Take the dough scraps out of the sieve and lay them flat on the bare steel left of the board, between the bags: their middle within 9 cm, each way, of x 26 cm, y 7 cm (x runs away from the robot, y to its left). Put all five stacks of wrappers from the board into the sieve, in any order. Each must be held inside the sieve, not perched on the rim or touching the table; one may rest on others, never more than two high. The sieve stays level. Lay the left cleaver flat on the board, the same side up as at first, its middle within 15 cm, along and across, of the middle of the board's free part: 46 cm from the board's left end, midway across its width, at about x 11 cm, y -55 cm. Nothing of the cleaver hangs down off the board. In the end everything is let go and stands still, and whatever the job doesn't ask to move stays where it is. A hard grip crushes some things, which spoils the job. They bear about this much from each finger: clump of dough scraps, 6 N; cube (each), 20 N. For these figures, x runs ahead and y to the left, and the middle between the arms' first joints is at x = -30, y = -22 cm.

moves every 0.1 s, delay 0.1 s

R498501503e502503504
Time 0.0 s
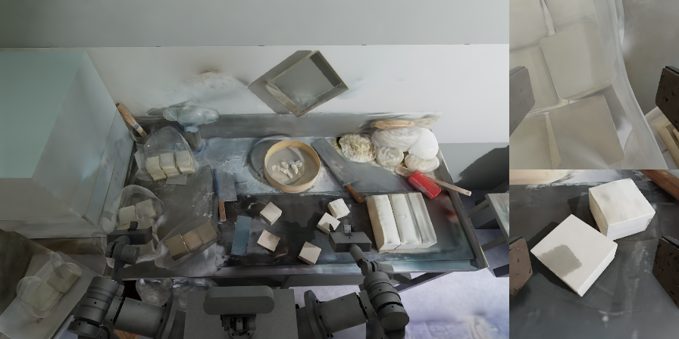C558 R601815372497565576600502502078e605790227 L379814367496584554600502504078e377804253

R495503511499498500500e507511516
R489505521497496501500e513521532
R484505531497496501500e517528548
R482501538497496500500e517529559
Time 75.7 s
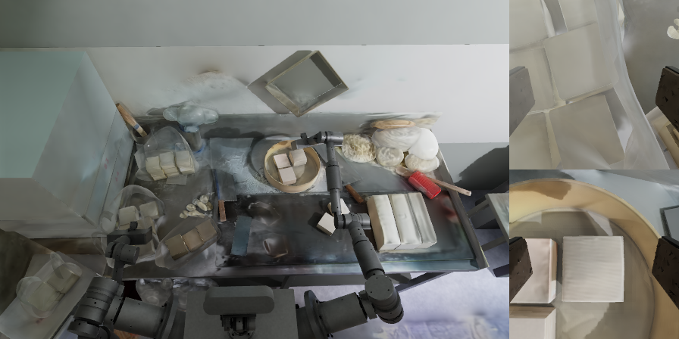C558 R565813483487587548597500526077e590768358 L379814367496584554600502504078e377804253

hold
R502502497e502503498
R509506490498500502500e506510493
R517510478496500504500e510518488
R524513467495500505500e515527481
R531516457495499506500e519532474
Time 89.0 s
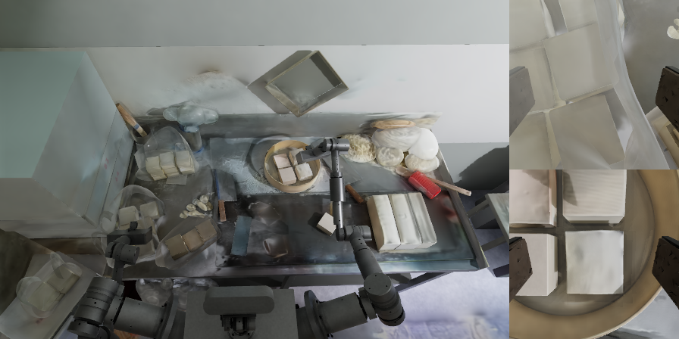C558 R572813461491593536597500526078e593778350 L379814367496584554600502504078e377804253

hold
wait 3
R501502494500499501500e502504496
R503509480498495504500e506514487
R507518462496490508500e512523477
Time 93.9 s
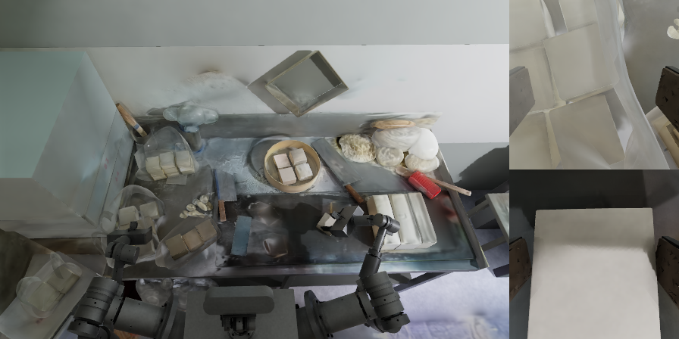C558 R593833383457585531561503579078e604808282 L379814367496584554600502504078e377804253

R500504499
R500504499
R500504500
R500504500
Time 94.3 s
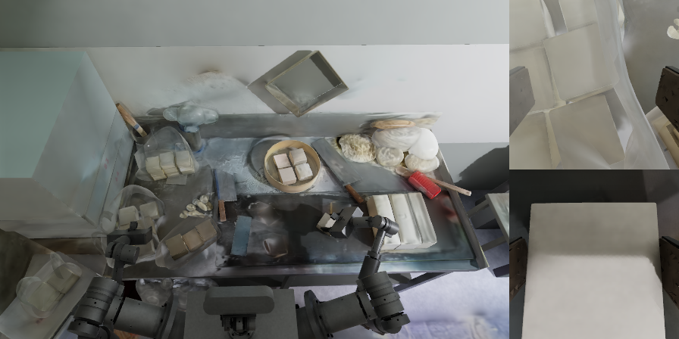C558 R593835383457585532561501579078e604808280 L379814367496584554600502504078e377804253

R500504500
R500504500501500500500
R500503500
hold
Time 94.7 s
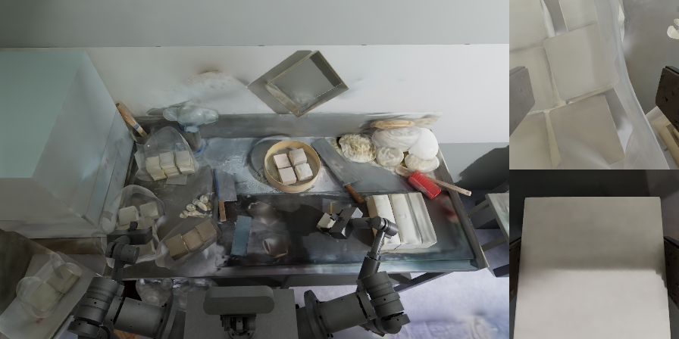C558 R593836383458585532561500579078e603808279 L379814367496584554600502504078e377804253

hold
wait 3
R500500500500500500495
R500500500500500500495
R500500500500500500495
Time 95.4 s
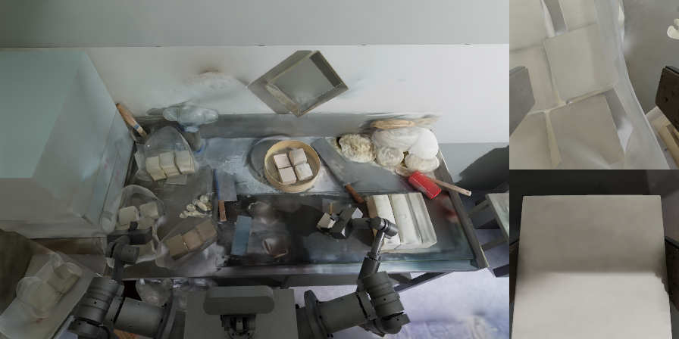C558 R593836383458585532561500579075e603808279 L379814367496584554600502504078e377804253

R500500500500500500495
R500500500500500500495
R500500500500500500508
hold
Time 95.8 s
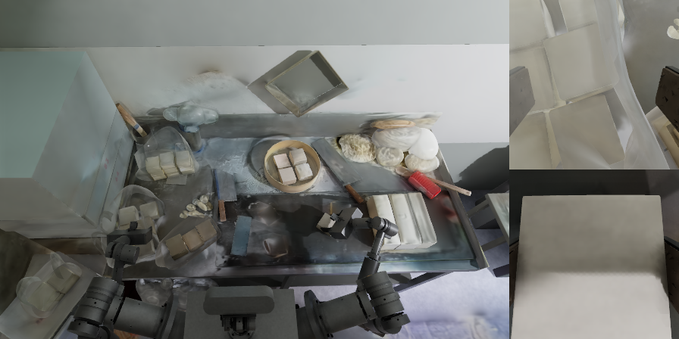C558 R593836383458585533561500579074e603808279 L379814367496584554600502504078e377804253

hold
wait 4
R500489502e504500506
R500461506e513499521
R499434507500500501500e523496537
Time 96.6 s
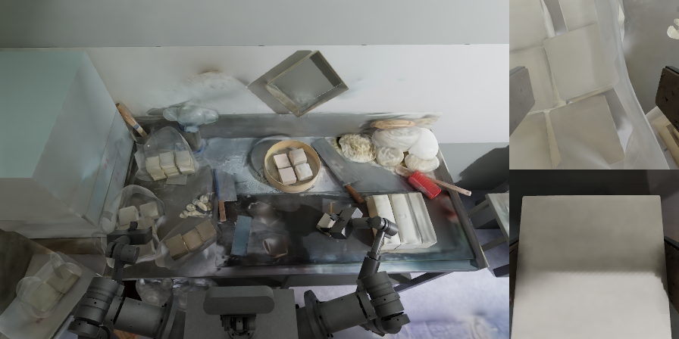C558 R592830383457585531561502579075e606808283 L379814367496584554600502504078e377804253

R499422503e527492545
R501431497e524490541
R502457495501500498500e515492527
R501483498e506497511
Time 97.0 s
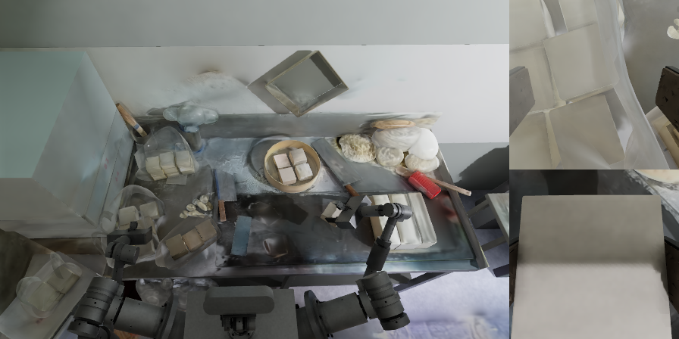C558 R593803383458585532561501579075e614805297 L379814367496584554600502504078e377804253

R500496500
hold
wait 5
R499501504500501501500e499500503
R497503516499503502500e497499509
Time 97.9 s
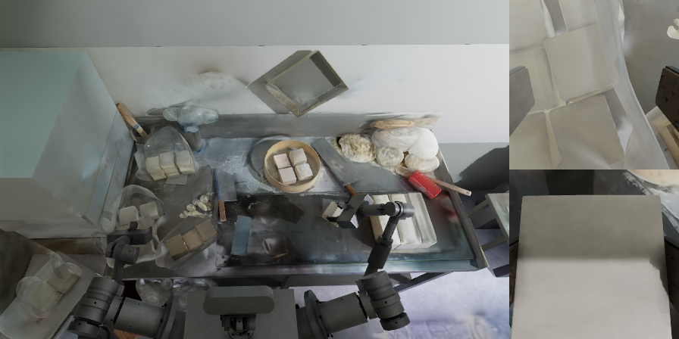C558 R593802383458585532562500579075e614804301 L379814367496584554600502504078e377804253

R493505532498506504500e494498518
R489507546498510505500e489496525
R484509557497512506500e486494531
R479511565497513506500e483491537
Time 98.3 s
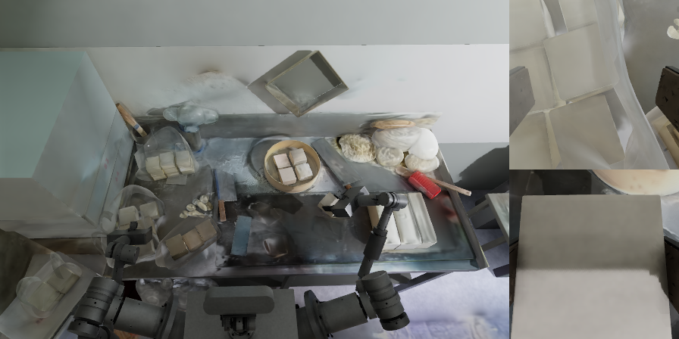C558 R588805402457583535572508569075e610802310 L379814367496584554600502504078e377804253

R474514571496514505500e480488540
R469515573495514503500e478484543
R464516573496513501500e476481544
R460515570497513499500e474478542
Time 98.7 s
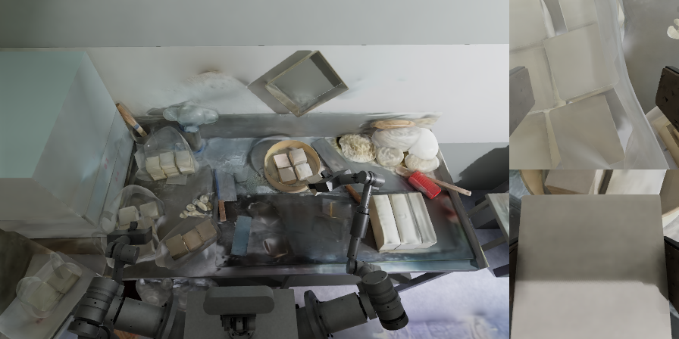C558 R575813433461584538585516551075e601796327 L379814367496584554600502504078e377804253

R459513565498512498500e474475540
R458510561500511496500e474473537
R460507554501510494500e474471534
R462502548502507494500e475471531
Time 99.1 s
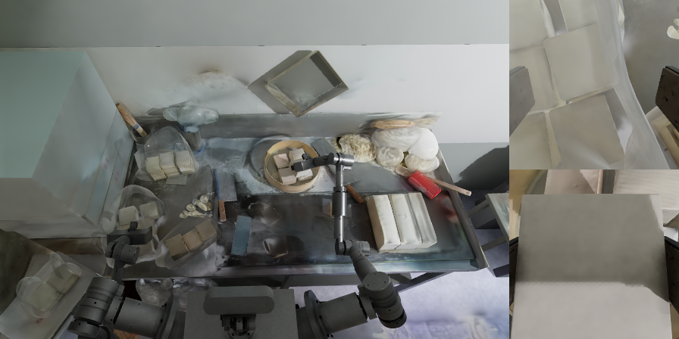C558 R558819459474586543593512534075e591786342 L379814367496584554600502504078e377804253

R468501540503506494500e477472526
R473498533503505494500e480476520
R479497526503504495500e484479516
R485497518503503496500e489485510
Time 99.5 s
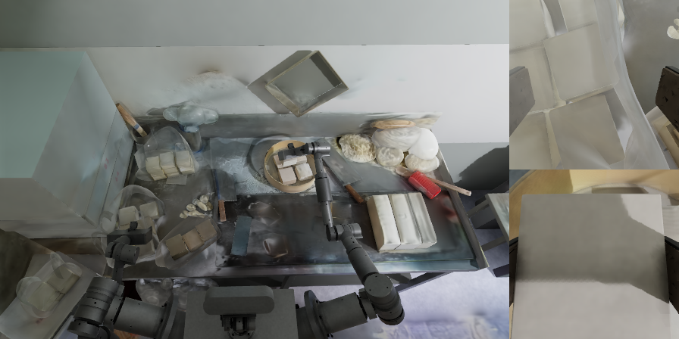C558 R546819474484586548596503526075e582776351 L379814367496584554600502504078e377804253

R491497510502501498500e494492505
R498499504e498497502
R500500500
hold
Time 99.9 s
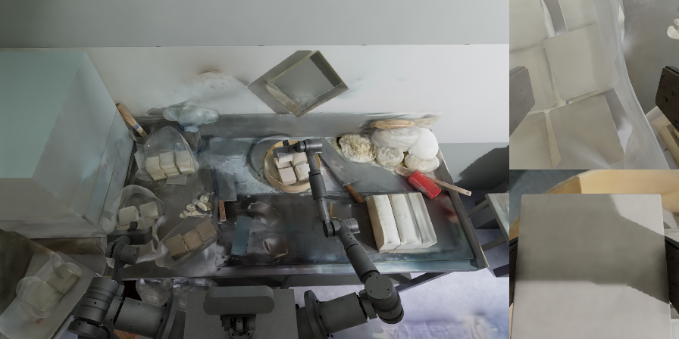C558 R543818476487586550597500526075e580773353 L379814367496584554600502504078e377804253

hold
hold
R500509501e500502499
R500526501e500505496
R500529500e500506495
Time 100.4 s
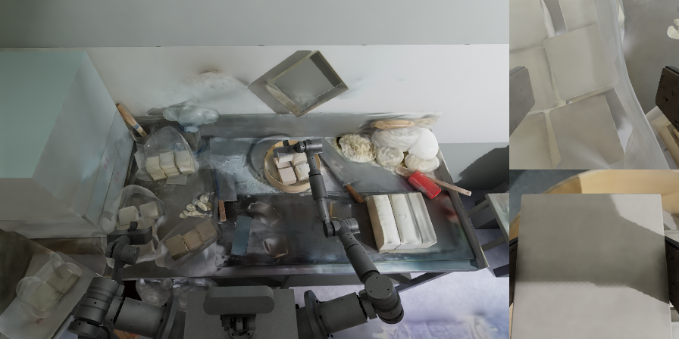C558 R543822477487585551597500525075e580773352 L379814367496584554600502504078e377804253

R500514499e500504497
R501504499
hold
hold
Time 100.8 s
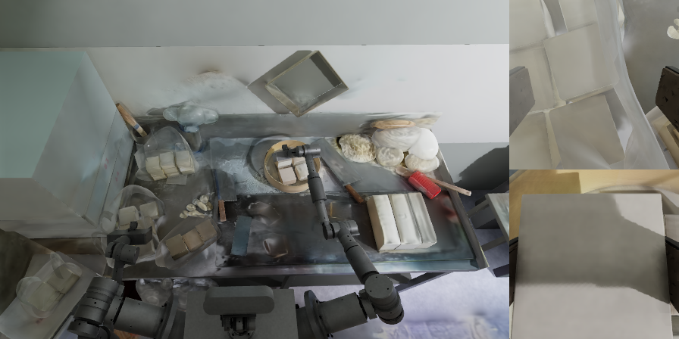C558 R543827476486586550597500526075e580775351 L379814367496584554600502504078e377804253

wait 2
R500501500
R500503500
R500504500
R499504500
R500504500
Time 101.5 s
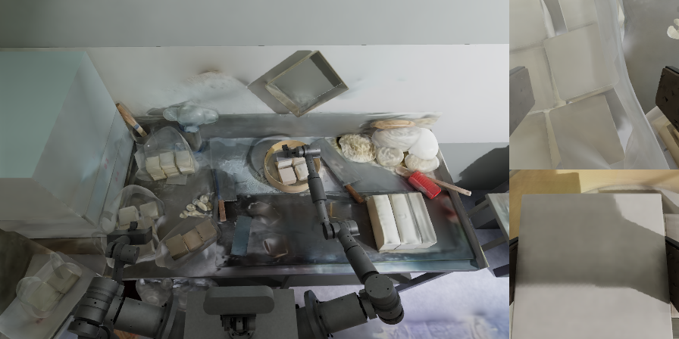C558 R543829476487586550597500526075e580775351 L379814367496584554600502504078e377804253

R500504500
R499504500
R499504499
R500504499
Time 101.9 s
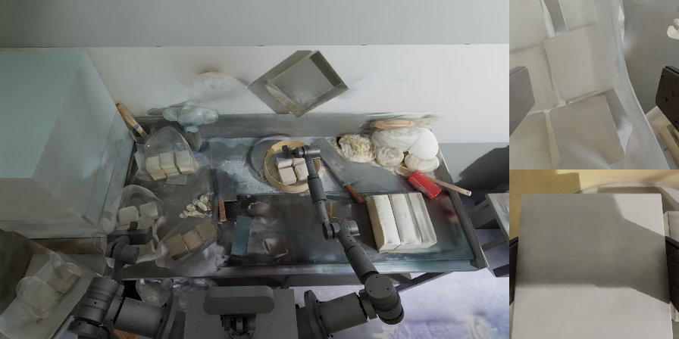C558 R543830476487586550597500525075e580775351 L379814367496584554600502504078e377804253

R500504500
R500503500
hold
hold
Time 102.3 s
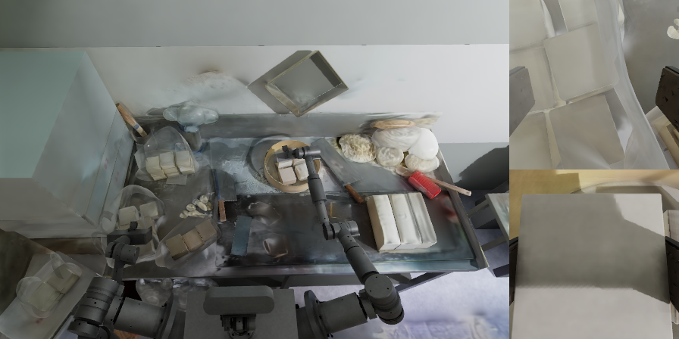C558 R543830476487585550597500525075e580775351 L379814367496584554600502504078e377804253

hold
R499500500500500500514
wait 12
R500479501e500496503
R500441501e499487510
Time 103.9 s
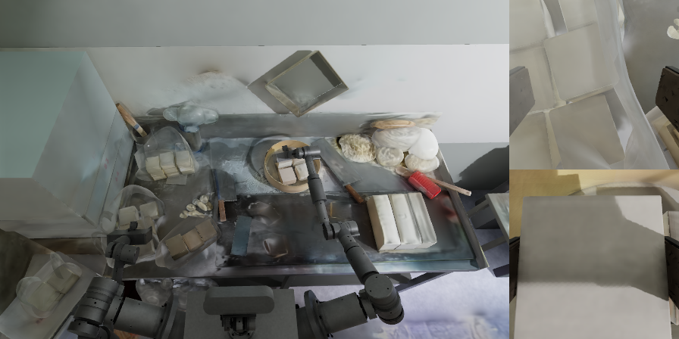C558 R543828476487586550597500526077e580774352 L379814367496584554600502504078e377804253

R499433500e499485511
R500466500e500492506
R501494500
hold
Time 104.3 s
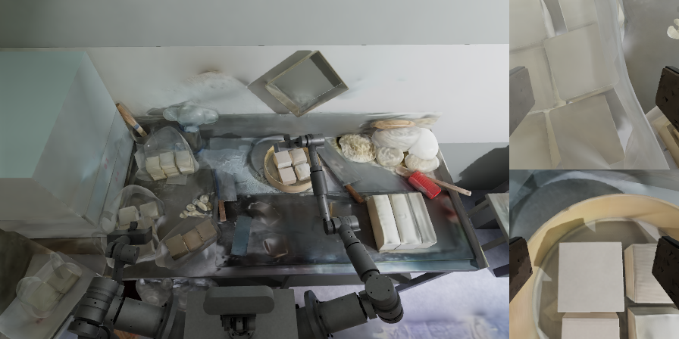C558 R543809477486585552597500526077e580771355 L379814367496584554600502504078e377804253

hold
hold
R494503496e497502498
R478511487498501499500e489505494
R457520474497502498500e480509489
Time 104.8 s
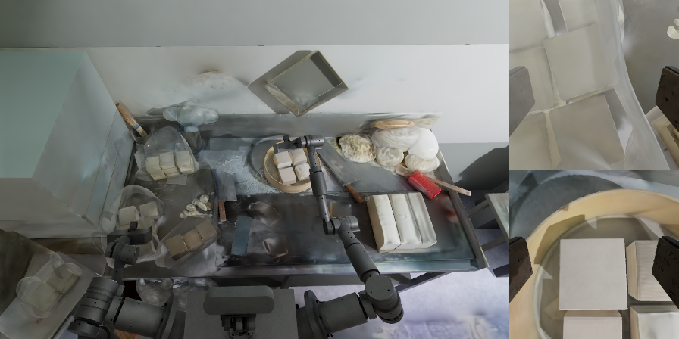C558 R540812475488586550597500524077e577772352 L379814367496584554600502504078e377804253

R438525460497503498500e472513482
R425528448497503498500e466515477
R418527440498503498500e463515473
R415522432499503498500e461514469
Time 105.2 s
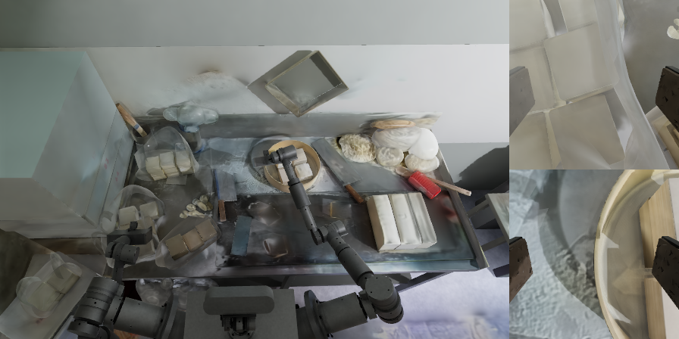C558 R510823454493588547598498518077e564777344 L379814367496584554600502504078e377804253

R414517427500502499500e461512465
R420511427502502500500e465511464
R429505429503502501500e470509466
R443500440504502502500e477507470
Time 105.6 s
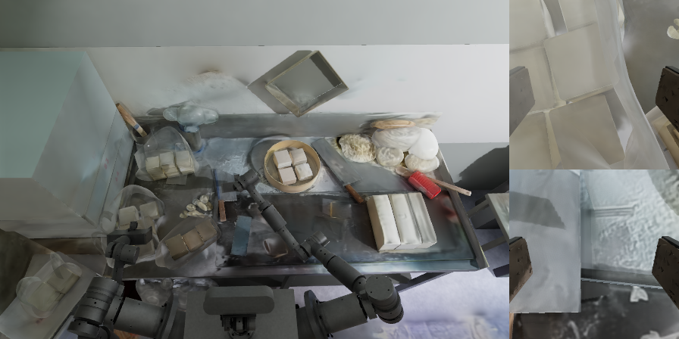C558 R477828423495587550599498513077e551782330 L379814367496584554600502504078e377804253

R458498454503501502500e483504477
R475498471e490502486
R491499489e496501495
R498500498
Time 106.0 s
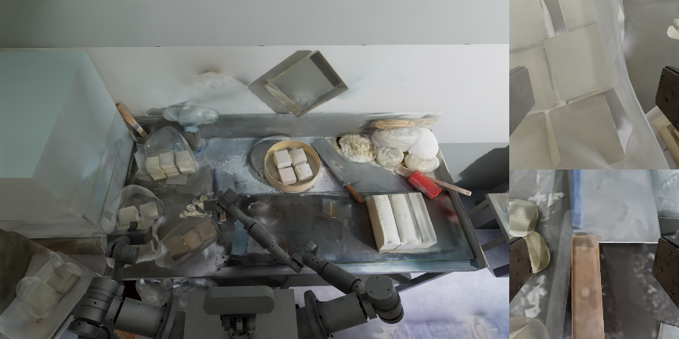C558 R465828409494585552599499512077e545783323 L379814367496584554600502504078e377804253

hold
hold
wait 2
R500505500500500501472
R499510500500499501472
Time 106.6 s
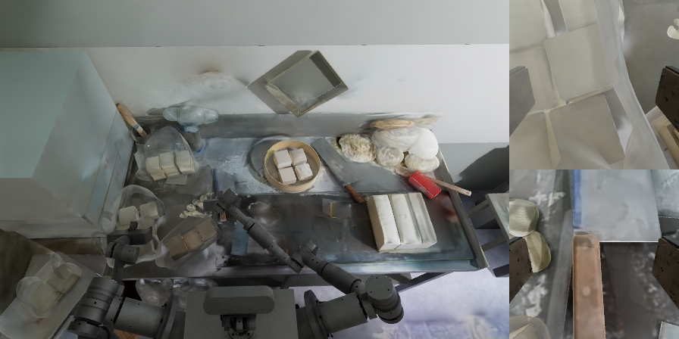C558 R465828409494585552599500512060e545784322 L379814367496584554600502504078e377804253

R499511500500499500490
R499510500
R499508500
R499507500500499500500e505501505
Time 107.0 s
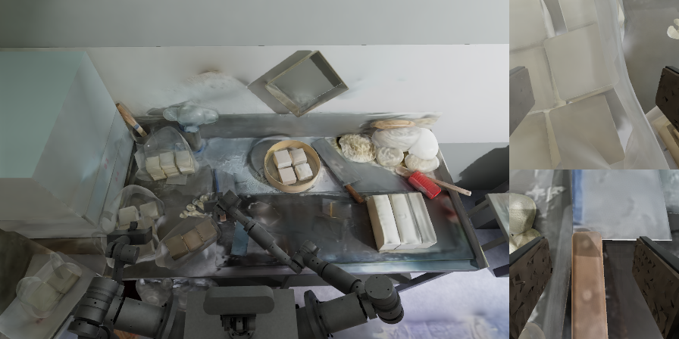C558 R464832409493585552599500513051e545784322 L379814367496584554600502504078e377804253

R499506500e506501507
R499506500
R500505500
R500505500500499500500
